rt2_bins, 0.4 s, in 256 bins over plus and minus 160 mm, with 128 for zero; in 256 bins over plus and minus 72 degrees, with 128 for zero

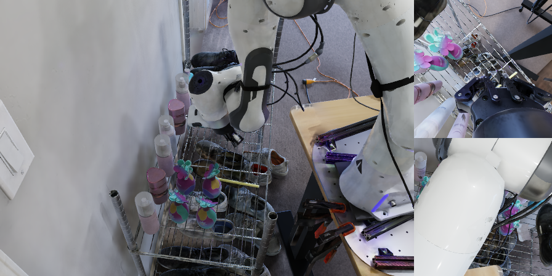R 308 -290 -93, -29 -19 -94, -58 82 1, 29. Camera 448 477 856, -5 -64 -77, -100 8 -1

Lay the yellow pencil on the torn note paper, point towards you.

0 128 162 126 136 112 80 170
